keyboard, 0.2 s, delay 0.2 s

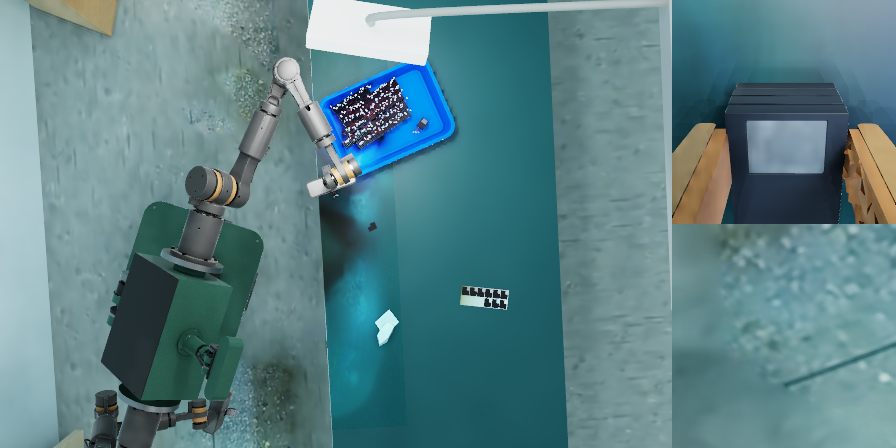R -461 2393 -764, 15 99 -5, -31 0 -95, 72. L -42 1948 71, 0 100 0, 94 0 34, 24. Base. Camera 1976, -2 100 -3, 100 2 0

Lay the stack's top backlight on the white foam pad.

L> d3 r15 s10 e2 x3 B 0 0 0.2
